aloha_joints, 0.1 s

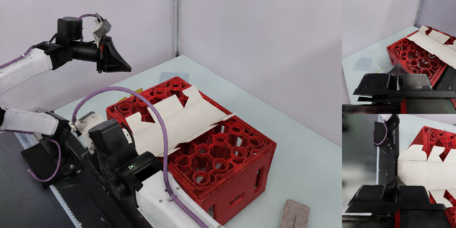R joints 89 52 50 -32 7 -9, 26 -17 226, 13 82 -55, 98 -2 21, 1. L joints 18 45 42 -14 58 14, 263 249 287, 75 -65 -14, -65 -76 0, 0. Camera -179 -491 817, 49 58 -65, 77 -64 1
[0.316, 0.781, 0.733, -0.250, 1.017, 0.252, 0.00, 1.559, 0.913, 0.876, -0.551, 0.124, -0.155, 0.01]

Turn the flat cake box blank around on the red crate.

[0.316, 0.781, 0.733, -0.250, 1.017, 0.252, 0.00, 1.559, 0.917, 0.880, -0.549, 0.125, -0.156, 0.17]
